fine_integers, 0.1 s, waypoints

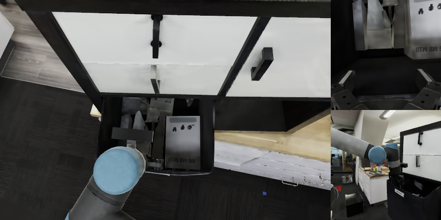R 496 -26 337, 20 2 -98, 8 -100 -1, 85. Camera 402 -115 1051, 34 5 -94, 17 -99 1
49577,-2555,33695,-31102,-1189,-3170,8487

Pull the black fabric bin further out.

51034,-1802,32671,-31194,-1116,-3227,8490
